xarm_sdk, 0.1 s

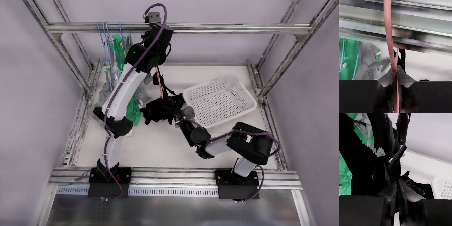R 275 0 209, 85 48 22, 49 -87 2, 4. L 448 91 419, 92 19 -35, 20 -98 -1, 4. Camera -178 4 957, 50 2 -87, 2 -100 -1
right.set_servo_cartesian([274.7, 0.2, 209.3, 6.2, -77.0, -156.6])
right.set_gripper_position(36)
left.set_servo_cartesian([447.6, 90.8, 418.7, -178.0, -69.5, 9.6])
left.set_gripper_position(36)

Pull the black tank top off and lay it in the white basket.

right.set_servo_cartesian([263.9, -10.6, 217.1, 3.1, -75.9, -153.9])
right.set_gripper_position(0)
left.set_servo_cartesian([446.5, 91.9, 420.7, -177.4, -69.4, 8.7])
left.set_gripper_position(0)
